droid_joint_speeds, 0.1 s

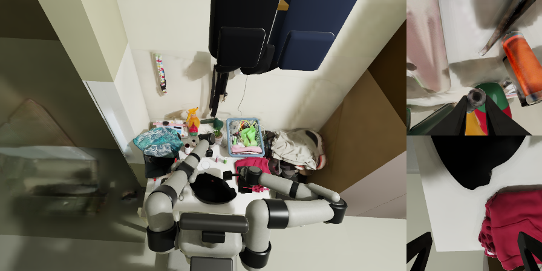R joints -55 72 -75 -142 -6 58 -58, 301 -181 148, -1 0 -100, 100 -2 -1, 89. L joints -40 -16 -21 -36 -130 -31 -58, 633 34 48, 48 37 -80, -32 92 23, 19. Camera -140 40 1215, 57 -1 -82, 2 -100 3

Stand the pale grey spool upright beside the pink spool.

[0.00, 0.00, 0.00, 0.00, 0.00, 0.00, 0.00, 0.01, -0.06, -0.04, 0.18, 0.01, 0.03, -0.10, -0.09, 0.85]
